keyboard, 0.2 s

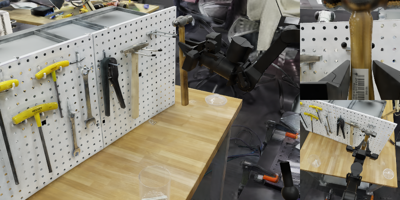R 107 399 1091, -78 -29 56, 58 2 82, 19. Camera 731, 0 49 87, 100 0 0

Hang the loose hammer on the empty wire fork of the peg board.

> a12 f2 w7 i1 j1 x19
